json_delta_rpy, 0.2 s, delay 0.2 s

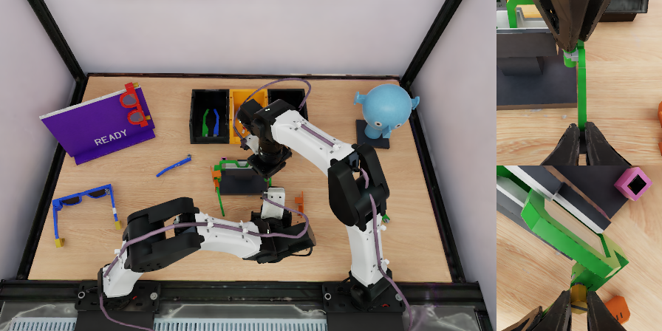R 308 -71 98, -3 -2 -100, 65 -76 -1, 12. L 236 -76 65, 87 -3 -49, -3 -100 1, 5. Camera -164 -6 964, 50 -1 -87, 0 -100 1

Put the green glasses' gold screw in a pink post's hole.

{"right": {"position": {"x": 0.2, "y": 0.5, "z": 0.1}, "rotation": {"roll": 0.4, "pitch": 0.0, "yaw": 22.2}, "grip": 0.00}, "left": {"grip": 0.00}}
